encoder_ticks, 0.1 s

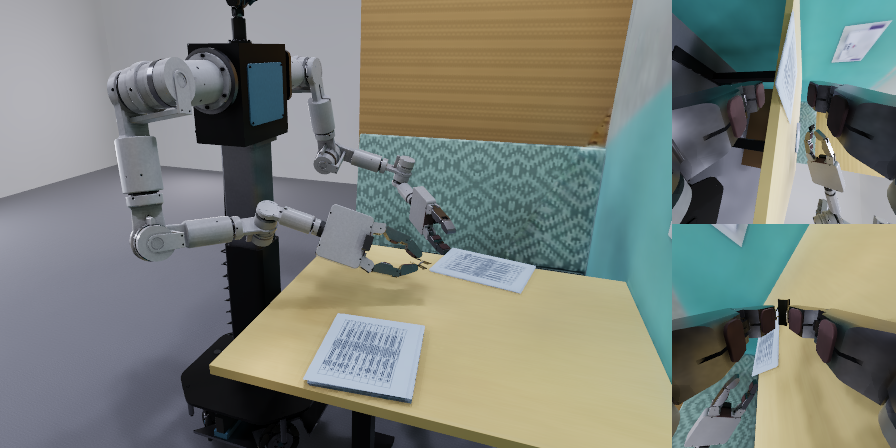R joints 101 -79 -143 -89 133 -38 -52, 590 -95 101, 91 25 -33, -14 -54 -83, 23. L joints -92 -73 86 -70 -102 61 13, 627 287 25, 60 -77 -23, 9 -22 97, 79. Torso joints 325. Base. Head 6 52. Camera 816 -1346 672, -33 88 -34, 94 35 0
3202,1147,426,1039,3565,1615,1458,23,999,1222,3021,1251,890,2737,2193,79,325,0,0,2048,2114,2634

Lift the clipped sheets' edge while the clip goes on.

3202,1147,426,1039,3565,1615,1458,22,907,1173,2998,1451,848,2795,2335,82,325,0,0,2047,2115,2635
